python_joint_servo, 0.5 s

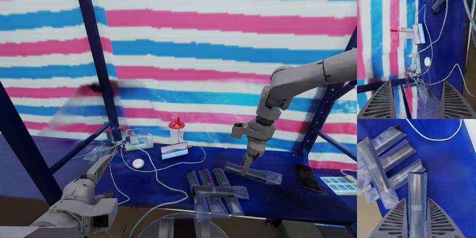R joints 39 -51 -140 -106 69 -52 32, 230 -265 79, 4 8 -100, 90 -44 0, 48. L joints 153 -17 -14 -164 83 -21 -27, 108 260 173, 93 0 -38, -38 3 -93, 119. Base. Camera -241 25 565, 89 0 -45, 0 -100 0
right.servo_j([0.684, -0.886, -2.446, -1.853, 1.204, -0.909, 0.554])
right.gripper.move(0.048)
left.servo_j([2.673, -0.301, -0.247, -2.869, 1.441, -0.365, -0.465])
left.gripper.move(0.119)
base.move(0.000, 0.000, 0.000)

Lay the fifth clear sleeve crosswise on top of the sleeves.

right.servo_j([0.603, -0.636, -2.344, -1.816, 1.047, -0.736, 0.708])
right.gripper.move(0.004)
